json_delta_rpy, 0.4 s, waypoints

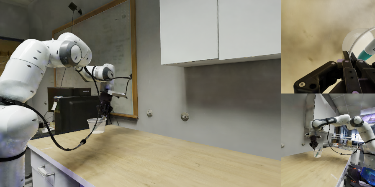R 579 289 122, -18 -4 -98, -97 -18 19, 6. Camera -121 -703 327, 72 69 -4, 69 -72 -2

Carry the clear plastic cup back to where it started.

{"arm": {"position": {"x": 4.9, "y": -123.7, "z": 16.9}, "rotation": {"roll": -3.3, "pitch": -1.3, "yaw": -6.9}, "grip": 0.00}}
